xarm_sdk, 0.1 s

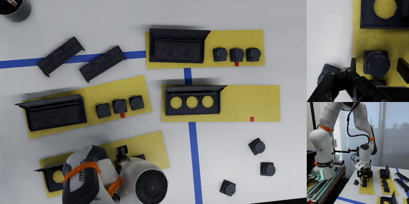R 312 126 28, -3 21 -98, 99 13 -1, 70. Camera 458 72 966, 5 -7 -100, -11 -99 6
arm.set_servo_cartesian([312.0, 126.1, 27.7, -179.7, -12.4, 97.3])
arm.set_gripper_position(675)

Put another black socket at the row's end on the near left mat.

arm.set_servo_cartesian([311.1, 124.0, 46.3, -179.4, -11.4, 96.8])
arm.set_gripper_position(678)
